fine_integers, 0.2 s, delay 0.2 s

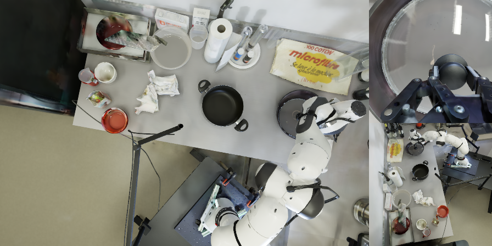R 739 11 64, -2 -4 -100, -62 78 -2, 46. Camera 212 496 1090, 3 3 -100, 66 -75 0
73939,1100,6381,10275,-29348,530,4598

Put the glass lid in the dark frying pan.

74948,2083,5503,10731,-29545,-18,619
